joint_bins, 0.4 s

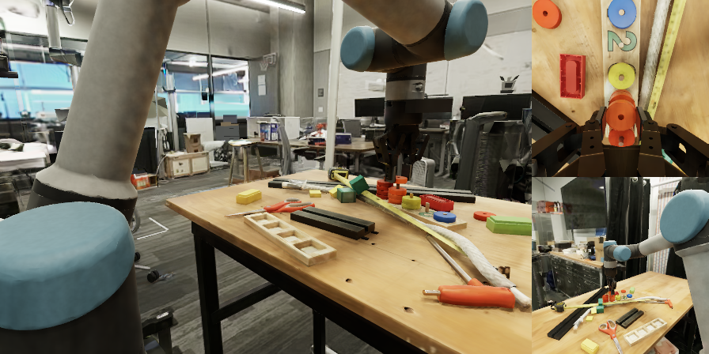R joints -191 -70 90 -110 -90 99, 628 17 80, 0 0 -100, -94 35 0, 33. Camera -15 -306 218, 62 76 -21, 77 -64 -2

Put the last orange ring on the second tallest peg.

128 128 130 126 128 128 0
